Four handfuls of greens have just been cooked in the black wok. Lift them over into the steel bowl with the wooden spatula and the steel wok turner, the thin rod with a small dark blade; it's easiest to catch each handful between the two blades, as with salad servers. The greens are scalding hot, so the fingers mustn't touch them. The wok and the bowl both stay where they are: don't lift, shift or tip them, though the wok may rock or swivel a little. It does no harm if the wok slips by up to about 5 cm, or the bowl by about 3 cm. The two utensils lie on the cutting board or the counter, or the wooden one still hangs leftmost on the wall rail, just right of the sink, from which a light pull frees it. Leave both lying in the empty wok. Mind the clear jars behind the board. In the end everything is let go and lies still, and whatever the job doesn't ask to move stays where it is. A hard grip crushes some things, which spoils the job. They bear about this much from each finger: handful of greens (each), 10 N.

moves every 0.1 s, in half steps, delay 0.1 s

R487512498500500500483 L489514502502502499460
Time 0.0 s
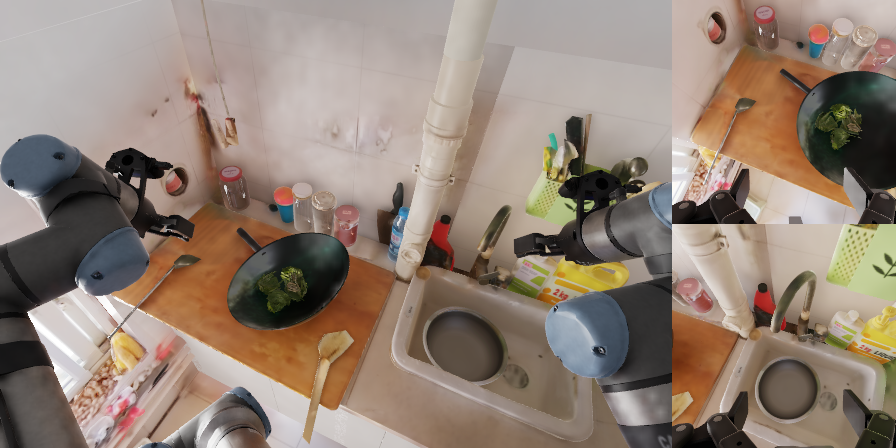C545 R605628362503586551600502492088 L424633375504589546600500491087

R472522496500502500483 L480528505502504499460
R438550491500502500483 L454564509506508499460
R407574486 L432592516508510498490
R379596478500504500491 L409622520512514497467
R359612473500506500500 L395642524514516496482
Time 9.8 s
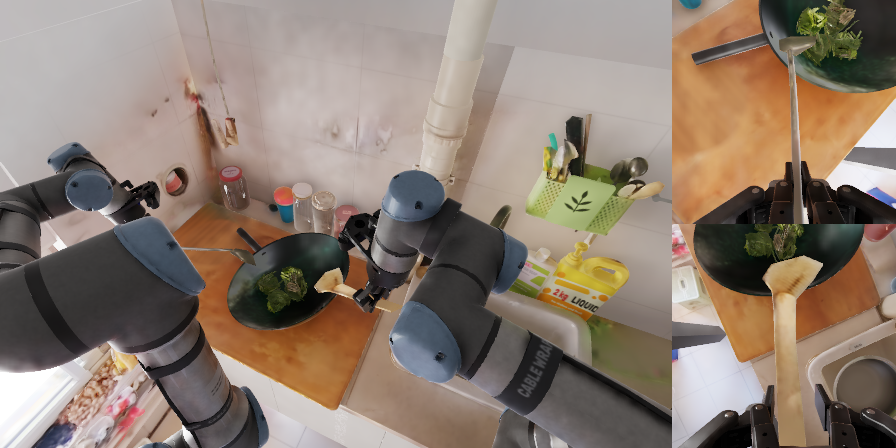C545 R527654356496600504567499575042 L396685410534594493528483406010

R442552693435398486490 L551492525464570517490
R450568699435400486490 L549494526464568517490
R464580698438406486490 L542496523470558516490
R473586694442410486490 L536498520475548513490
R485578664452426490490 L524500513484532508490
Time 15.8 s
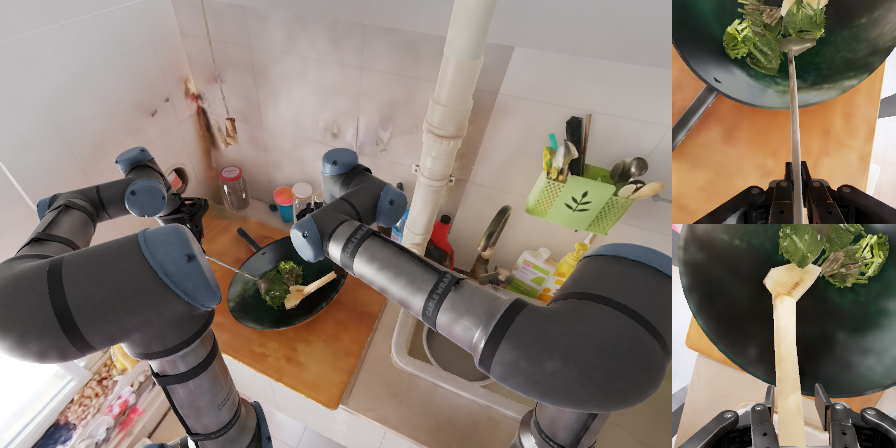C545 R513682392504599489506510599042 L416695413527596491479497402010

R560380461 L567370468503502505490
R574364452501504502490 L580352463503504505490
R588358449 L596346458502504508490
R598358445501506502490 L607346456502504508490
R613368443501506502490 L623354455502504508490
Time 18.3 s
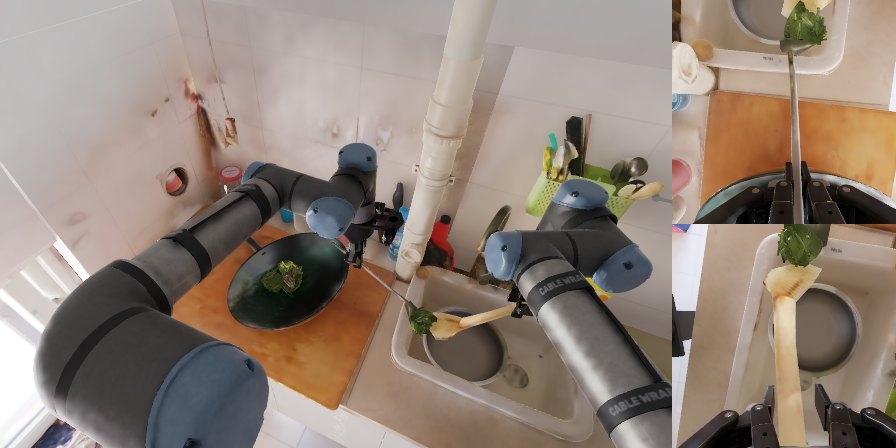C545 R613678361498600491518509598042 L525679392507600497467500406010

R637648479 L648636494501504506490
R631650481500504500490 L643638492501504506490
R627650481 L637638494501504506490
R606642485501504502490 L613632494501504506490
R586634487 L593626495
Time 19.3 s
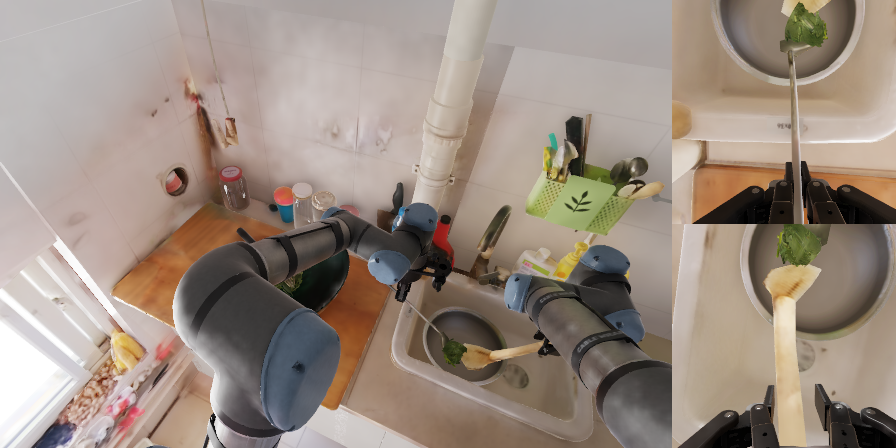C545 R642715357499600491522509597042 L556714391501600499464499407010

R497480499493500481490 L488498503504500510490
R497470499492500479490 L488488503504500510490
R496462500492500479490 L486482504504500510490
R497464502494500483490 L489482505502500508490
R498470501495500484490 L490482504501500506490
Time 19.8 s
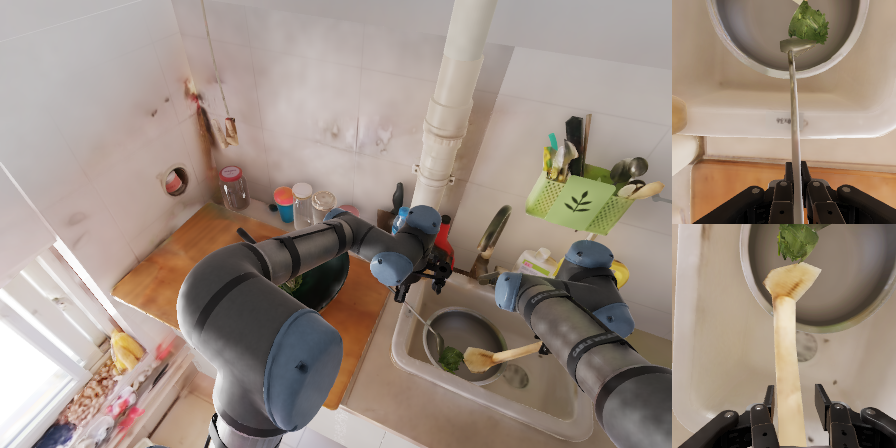C545 R641712357508599487522511597042 L554714392497600500464499407010

R498480501496500490490 L495486503
R500486500499500494490 L498492501
R500492500 L500494500
R501496502
hold
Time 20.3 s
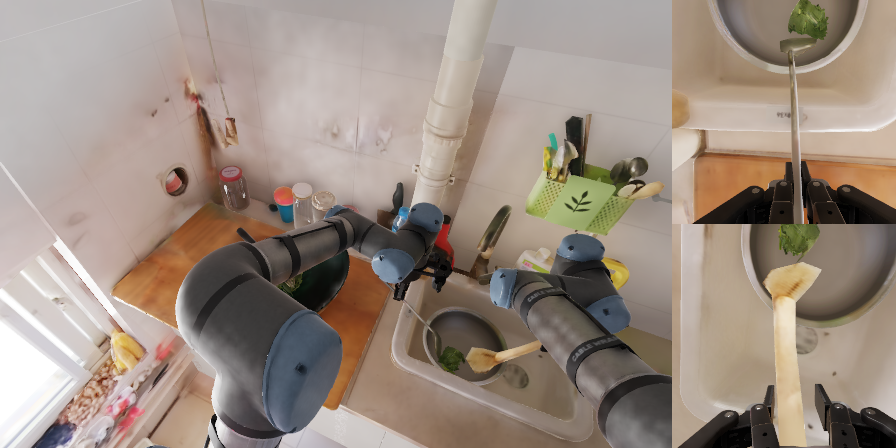C545 R641709357513598485523512597042 L553712392495600500464499407010

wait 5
R502490499 L497490502
R505478497 L494478501
R503448498 L483448506
R503418498 L472422508502500499490
R488388503502500499490 L453392512502500496490
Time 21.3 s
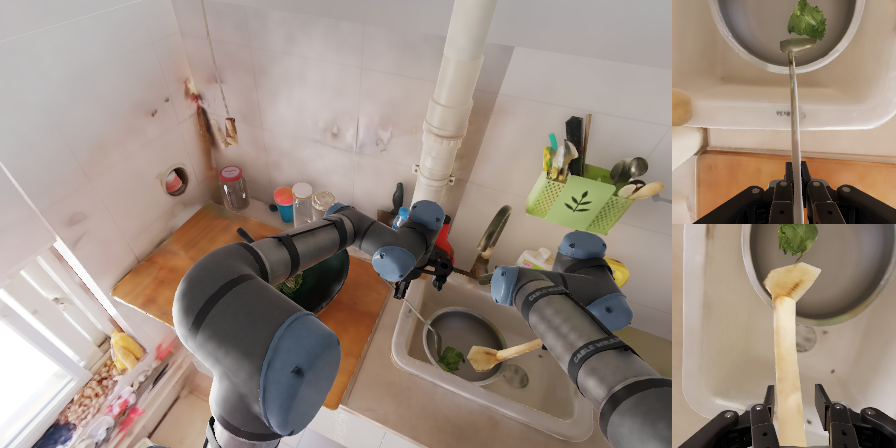C545 R641705357513598485523511597042 L553708392495600501464499407010

R474364507503500498490 L438370514506500494490
R452348513505498497490 L422356517506498491490
R436340518507498496490 L410350518506498491490
R423338524507498496490 L398352520506498491490
R413338527507498496490 L390354523506498491490
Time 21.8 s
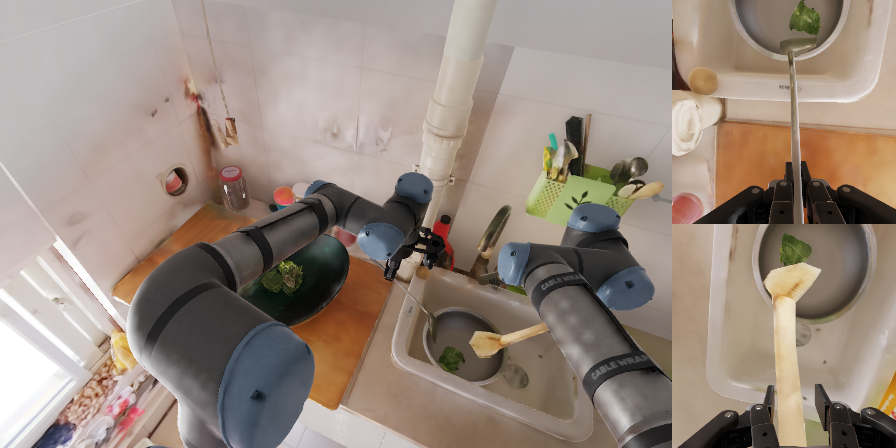C545 R637686359514598487523509597042 L544690394498600504465503406010

R405344532507496496490 L383360527506498491490
R399348534508496498490 L378364530507498489490
R392356538508496498490 L368372534507498489490
R385362542508496498490 L363378537507498489490
R378372546508496498490 L356390541507498489490
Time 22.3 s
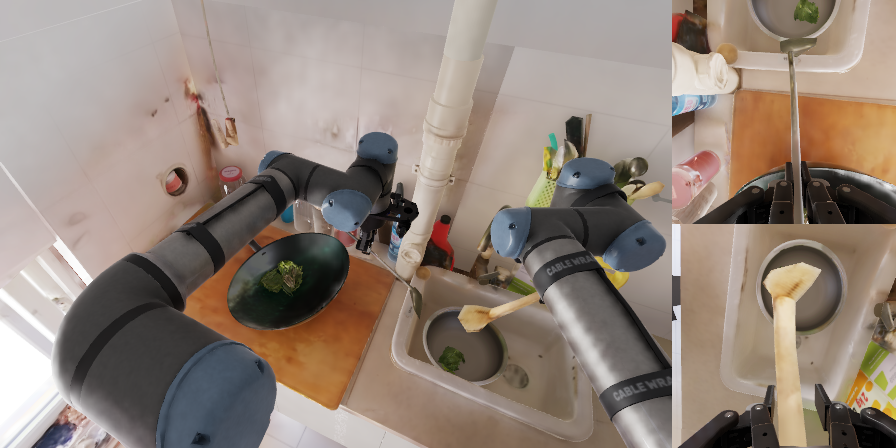C545 R621661365516598492521504598042 L524666399504600508466509406010

R373380549507496496490 L351398544507498489490
R368392553509496495490 L346408547507498489490
R363402556507496496490 L341416550507498489490
R358414559509496495490 L336430553507498489490
R354424561507498496490 L332438556508498490490
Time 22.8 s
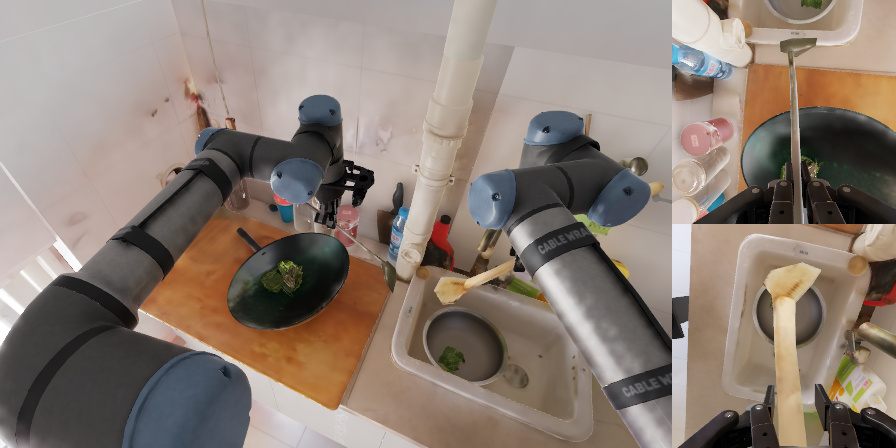C545 R603645372518598496519500598042 L504653406509599511468513406010

R349440564507498496490 L329454558510498489490
R348450565507498496490 L326464560510498489490
R344466567507496496490 L324480561509498488490
R344478567507496496490 L322494562507498489490
R343494565508496498490 L323508563507498489490
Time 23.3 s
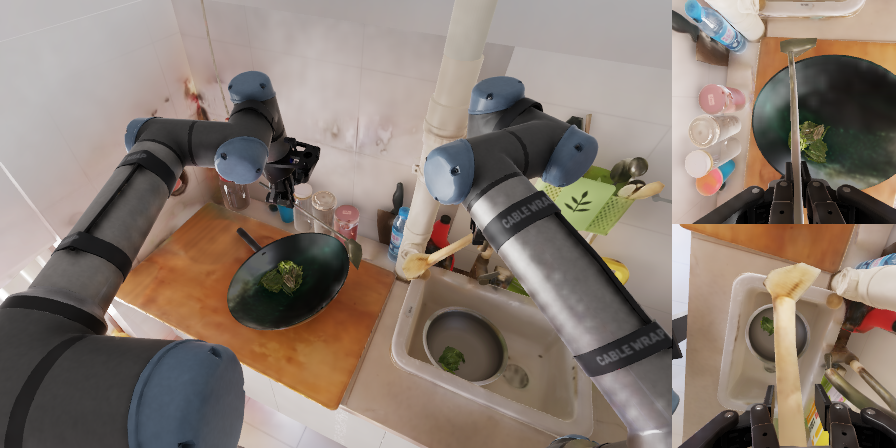C545 R581636382521598500518496598042 L478646415514598516470520407010

R343506565508496498490 L323520563507498489490
R345520564508496498490 L327536561507498489490
R346532563507496496490 L328550560507498489490
R350546561507496496490 L332566558507498489490
R352558560507496496490 L333578557508498490490
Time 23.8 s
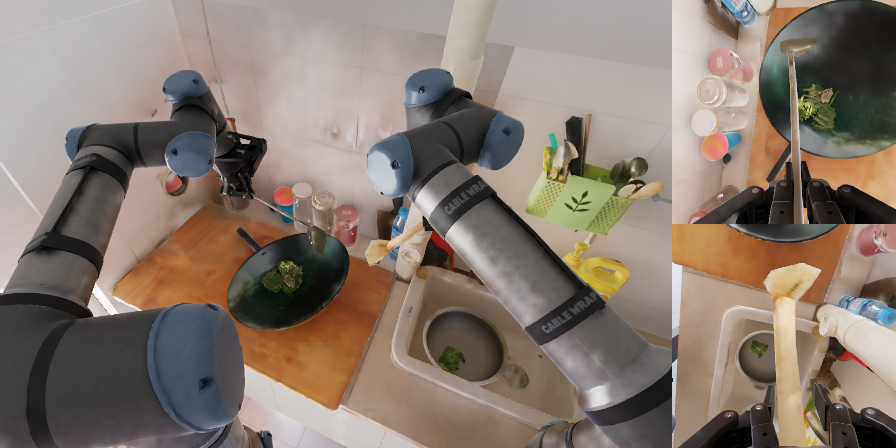C545 R555638393522597505515491598042 L450649425520596520472525407010

R358572559507498496490 L339590554508498490490
R363582556507498496490 L344600551506498491490
R368594553507498496490 L350612547506498491490
R373602549507498496490 L356620544505498490490
R382608544507496496490 L364626538505498490490
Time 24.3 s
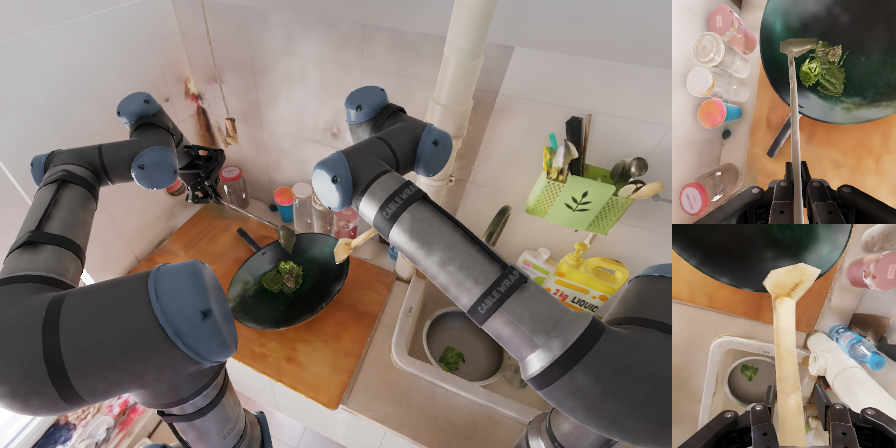C545 R534649402524597509514487598042 L426663433524594524474530408010

R390614539505496497490 L374628535505498490490
R410600529 L397612528505498492490
R429586522 L418596522503498493490
R454560514 L446568514
R472540508 L467544508
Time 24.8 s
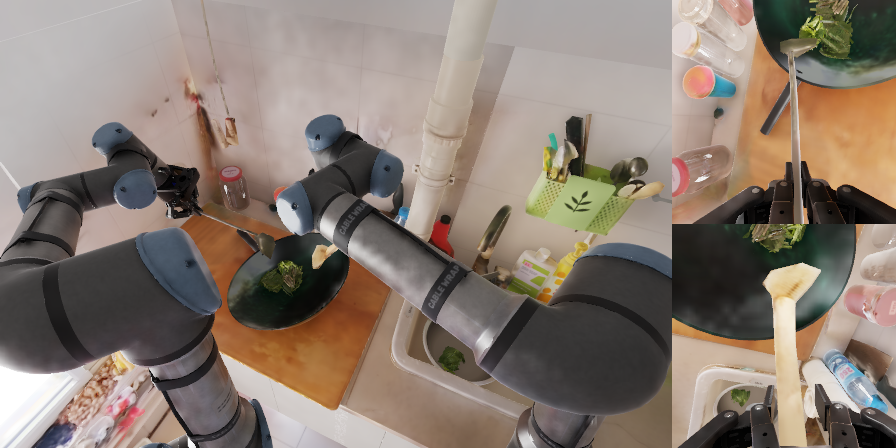C545 R521662407525596512512485598042 L411677437528592527476533409010

R486524504 L482526504
R494514501 L491516501
R498508501 L496510500
L497508499
L498506501
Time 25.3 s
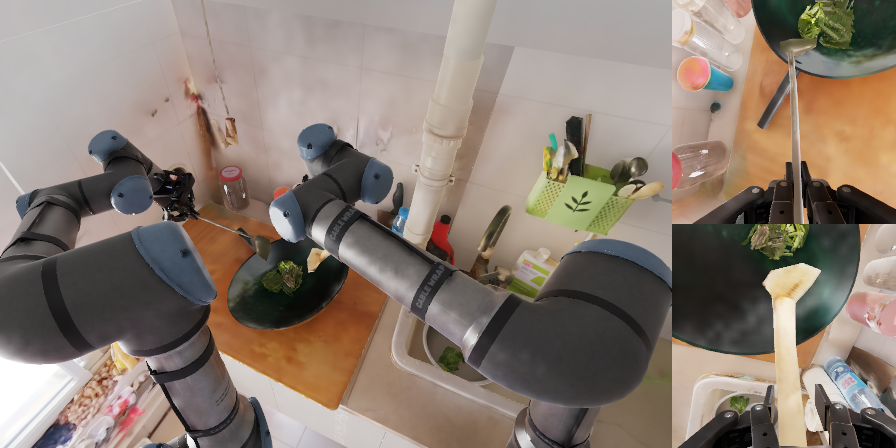C545 R518667407525596512512485598042 L408681438528592527477534409010

R503496498 L498504501
R503496498 L500502500
R503496498
R503496498
R502494499
R503496501
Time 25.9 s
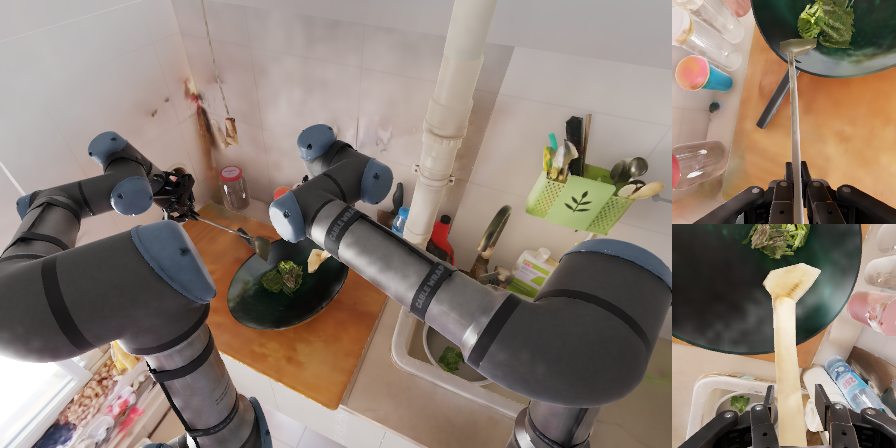C545 R518667407525596512512485598042 L408682438529592527477534409010

hold
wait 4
R496510500 L502508499
R493520500 L505520497
R487546498501500502490 L510544494
R483570499 L514564492497500499490
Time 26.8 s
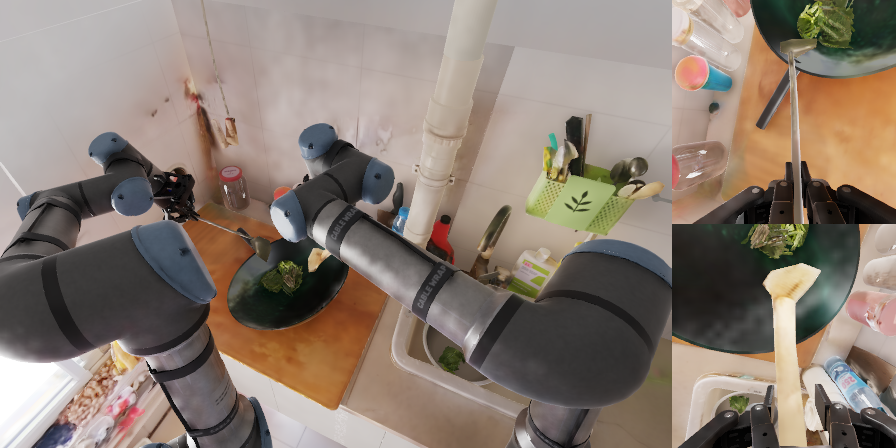C545 R519667407525596512512485598042 L408683438529592527477534409010

R478582499500500504490 L516578492
R479588501 L519586493495500496490
R480580503499500505490 L518580496495502496490
R482572504497500507490 L520572497494502494490
R482560504496498509490 L522564498491502494490
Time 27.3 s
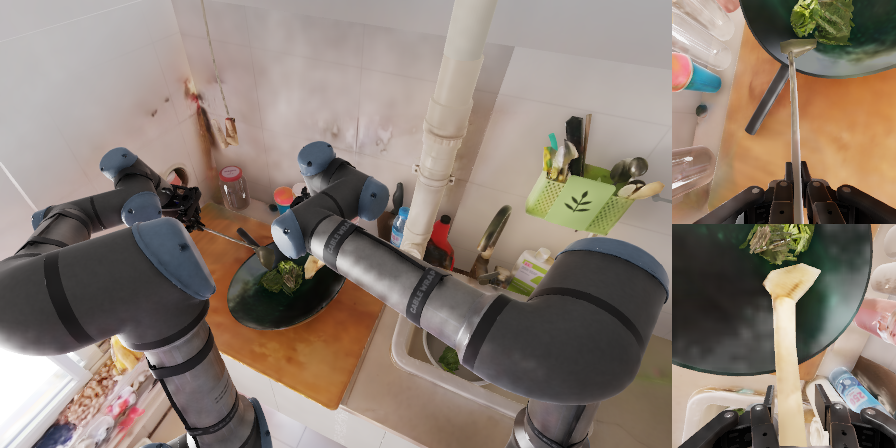C545 R516678408523597513512484598042 L411694436530592525477533408010

R482552504496498512490 L524558497488504491490
R483544503494498513490 L526552496487504489490
R482540502494498513490 L527548495484504489490
R482534502494498513490 L524538497487504489490
R484530500496498512490 L521532496488504491490
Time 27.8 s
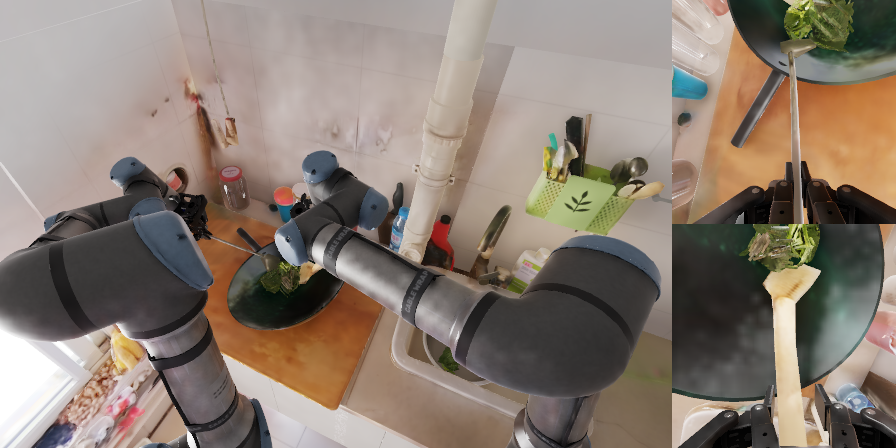C545 R513685409516598511512487598042 L414702436534592519477528407010

R488522500496498509490 L517524497491502494490
R491516501497498507490 L513518499494502494490
R498508504494498506490 L509508504492502498490
R502504508493498507490 L509500506488500500490
R510494517486498511490 L508490514480500503490
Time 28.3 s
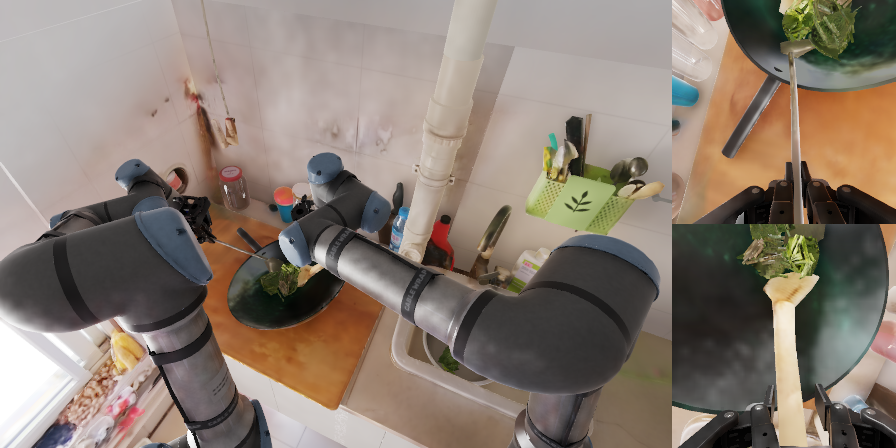C545 R512687409512599509512489599042 L416704436537592515477525406010

R516486526480498517490 L509482518472500503490
R520480530475498520490 L509474523465500505490
R523476533471498522490 L511470526462500507490
R520478530475498520490 L509474523466500506490
R517482525477500516490 L507478519471500506490
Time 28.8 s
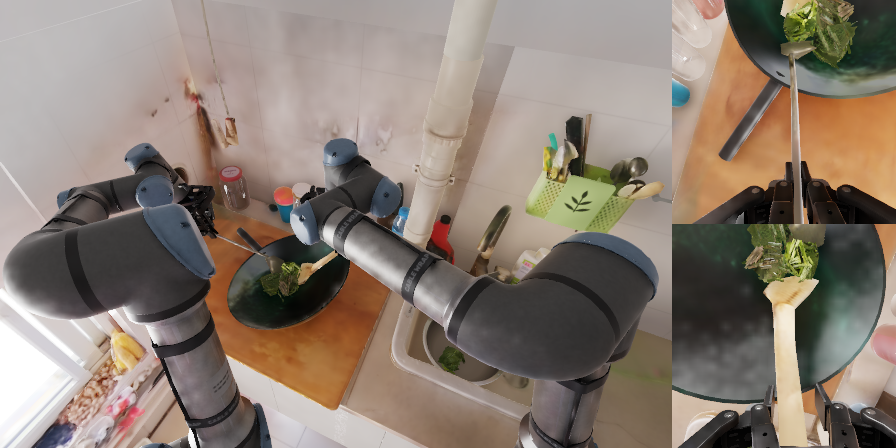C545 R514684413504600499511500599042 L418701438535594502476511403010

R510488517486500511490 L506486513479500504490
R506494510490500506490 L502494508487500501490
R503498505495500503490 L500498504493500500490
hold
hold
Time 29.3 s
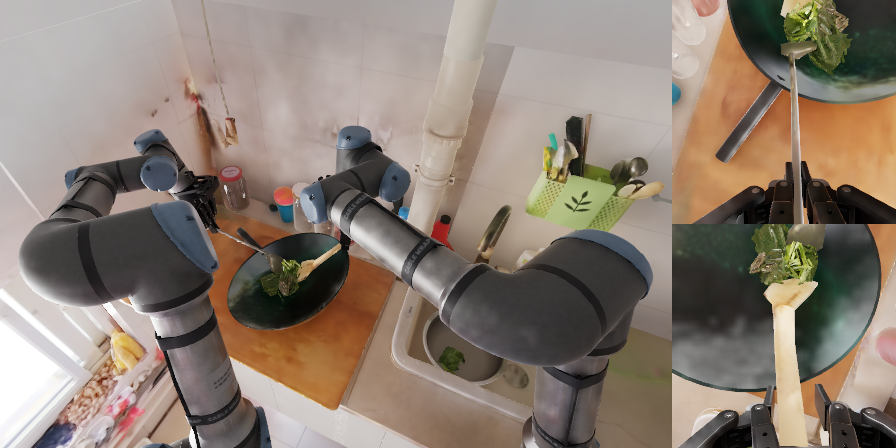C545 R516682415498600492511508599042 L418698440533594492476500403010

hold
R500504500
hold
hold
hold
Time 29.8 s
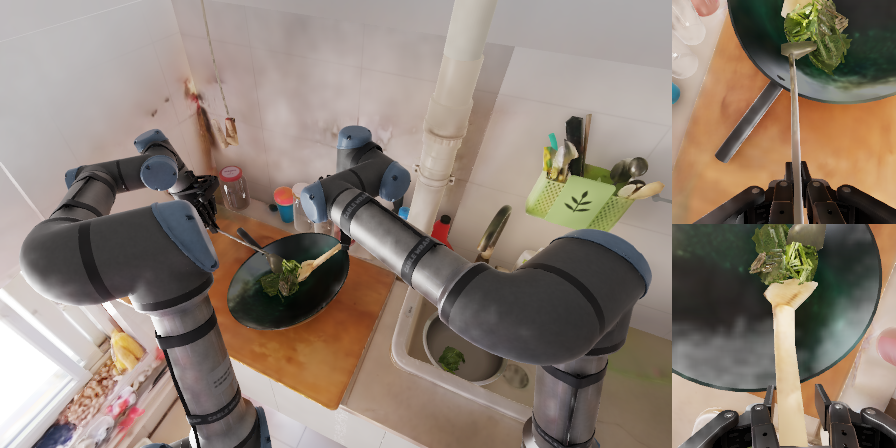C545 R516682415498600491511509599042 L418699440534594492476500403010

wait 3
R507486496 L509486495
R515472491 L517472490
R536438478 L538436477501500502490
R553406468 L557404467
R573380455 L578378455
R588364449 L591362446499500503490
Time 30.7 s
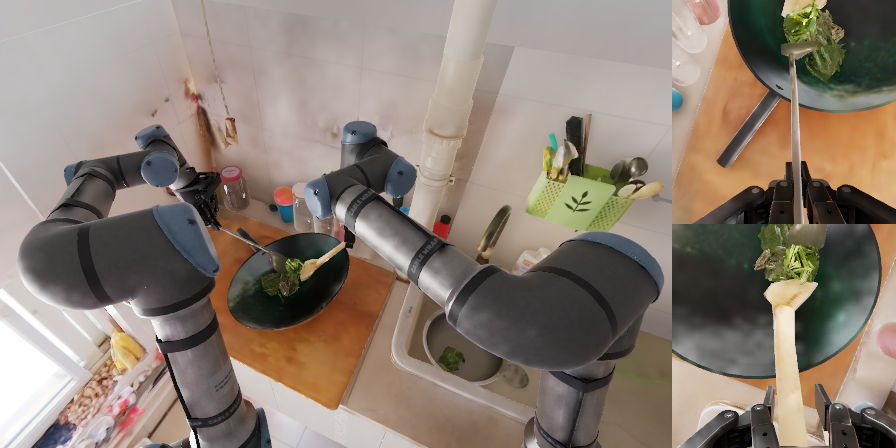C545 R519677413498600491511509599042 L422693438533594492476500403010

R600358441 L604356441
R610358438 L613354436500500504490
R618364433 L623360432
R626370430501500502490 L630366430
R636382427 L638376427502500503490
